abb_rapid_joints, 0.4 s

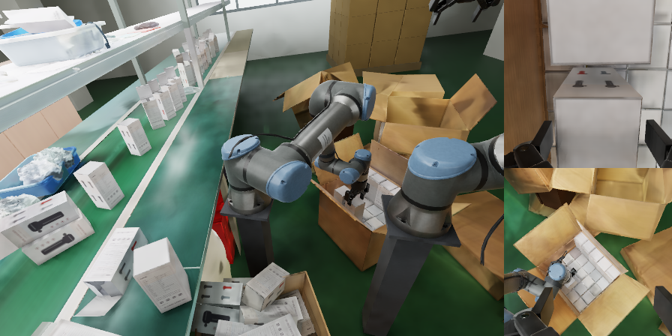R joints -73 -53 -111 -77 82 15, 367 -312 1174, 50 1 -87, -1 -100 -2, 87. L joints -118 -172 -84 -14 90 -70, 480 -157 320, -1 0 -100, 66 -75 0, 82. Camera -565 2 1326, 75 30 -59, 27 -95 -13
T_ROB_R: MoveAbsJ [-72.8,-52.7,-111.2,-77.2,82.2,15.3], vmax, fine, tool0;
T_ROB_R: g_MoveTo 87.3;
T_ROB_L: MoveAbsJ [-117.7,-172.2,-83.7,-14.4,90.2,-69.8], vmax, fine, tool0;
T_ROB_L: g_MoveTo 81.6;

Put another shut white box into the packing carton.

T_ROB_L: MoveAbsJ [-117.7,-168.9,-86.3,-15.1,90.2,-69.8], vmax, fine, tool0;
T_ROB_L: g_MoveTo 87.4;
